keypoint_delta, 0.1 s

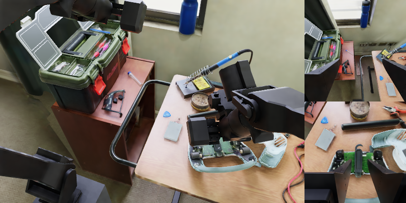R 169 486 332, -5 91 42, 99 0 11, 32. L -88 271 518, 27 65 71, 93 0 -36, 86. Camera 554, 0 74 68, 100 0 0

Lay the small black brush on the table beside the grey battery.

R500497499495500501504500503
